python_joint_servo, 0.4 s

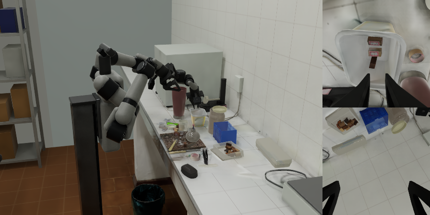R joints 43 74 126 -137 31 -39 -90, 277 -251 383, 78 4 -63, 29 86 41, 89. L joints -70 23 -67 -84 -22 34 -78, 550 60 121, 18 11 -98, -94 32 -14, 20. Camera -368 -1632 814, 35 87 -34, 93 -38 0
right.servo_j([0.742, 1.292, 2.196, -2.388, 0.549, -0.678, -1.580])
right.gripper.move(0.089)
left.servo_j([-1.228, 0.403, -1.171, -1.468, -0.376, 0.601, -1.354])
left.gripper.move(0.020)

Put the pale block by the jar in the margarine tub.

left.servo_j([-1.345, 0.346, -1.433, -1.841, -0.355, 1.143, -1.366])
left.gripper.move(0.028)
